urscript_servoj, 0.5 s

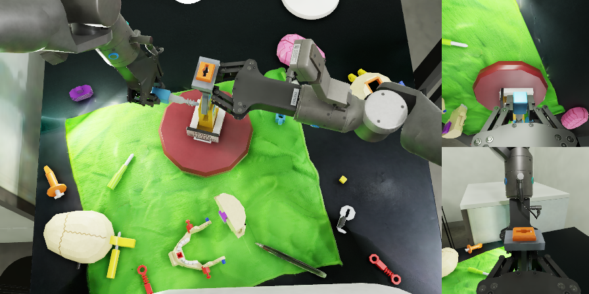R joints 62 41 -106 -81 70 -36 24, 433 31 193, 27 96 0, 96 -27 0, 16. L joints -100 25 132 -76 133 -13 49, 456 119 100, -6 -24 -97, 96 -26 1, 19. Camera 105 19 891, 30 -1 -95, -3 -100 0
servoj([1.0865, 0.7090, -1.8547, -1.4167, 1.2181, -0.6257, 0.4171]) # right
rq_move(199) # right
servoj([-1.7428, 0.4421, 2.3035, -1.3333, 2.3250, -0.2229, 0.8583]) # left
rq_move(189) # left

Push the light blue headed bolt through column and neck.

servoj([1.0539, 0.6759, -1.8597, -1.3581, 1.2163, -0.6576, 0.4319]) # right
rq_move(255) # right
rq_move(255) # left
